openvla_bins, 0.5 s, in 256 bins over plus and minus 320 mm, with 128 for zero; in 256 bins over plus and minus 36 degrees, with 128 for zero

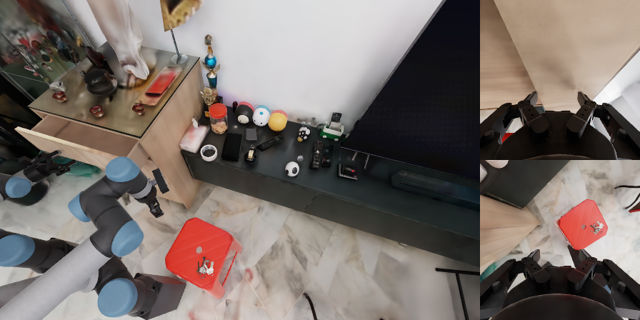R -332 178 817, 1 54 84, 52 72 -47, 85. L -802 -14 943, 80 -54 26, -3 -46 -89, 85. Camera 1122, 0 -53 -85

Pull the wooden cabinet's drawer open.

128 128 128 128 128 128 255 125 135 123 128 128 128 255
